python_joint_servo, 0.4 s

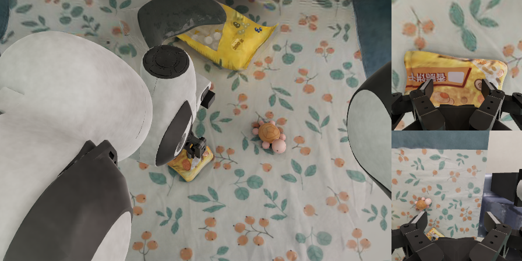R joints 1 -40 0 -152 0 113 46, 339 -245 325, 2 0 -100, -100 -1 -2, 85. L joints -30 24 5 -135 -5 161 -31, 475 49 26, 3 0 -100, -55 -83 -1, 73. Camera 101 8 870, 43 0 -90, 0 -100 0
right.servo_j([0.016, -0.696, 0.005, -2.658, -0.004, 1.980, 0.794])
right.gripper.move(0.085)
left.servo_j([-0.515, 0.425, 0.096, -2.349, -0.093, 2.802, -0.541])
left.gripper.move(0.073)

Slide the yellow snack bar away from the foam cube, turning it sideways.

left.servo_j([-0.661, 0.451, 0.149, -2.361, -0.204, 2.800, -0.934])
